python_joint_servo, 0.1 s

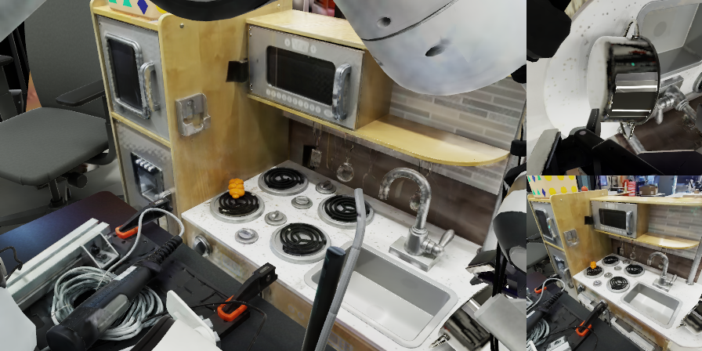R joints -46 54 2 -87 49 127 -81, 570 -380 154, 42 47 -77, -12 88 46, 89. Camera -10 -490 650, 60 62 -51, 72 -70 0
arm.servo_j([-0.811, 0.943, 0.041, -1.515, 0.856, 2.218, -1.422])
arm.gripper.move(0.089)

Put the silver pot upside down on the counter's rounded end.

arm.servo_j([-0.854, 1.014, 0.073, -1.470, 0.934, 2.220, -1.391])
